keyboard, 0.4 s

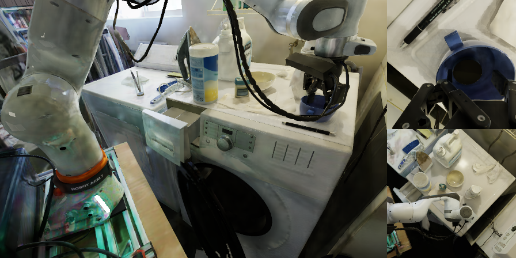R 385 318 549, 8 100 2, -25 0 97, 61. Camera 354, -4 57 82, 100 8 0

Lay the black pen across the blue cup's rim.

> a10 r40 s6 e5 l3 x1
